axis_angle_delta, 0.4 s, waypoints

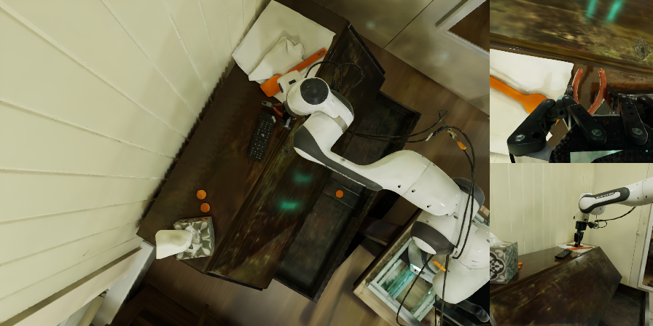R 754 -5 315, 9 4 -99, -40 92 0, 50. Camera 701 264 1672, 3 -3 -100, -75 -67 0

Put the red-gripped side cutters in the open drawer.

position: -5.1 -1.5 1.4; rotation: 0.43 0.06 0.90 0.2; gripper: 0.9
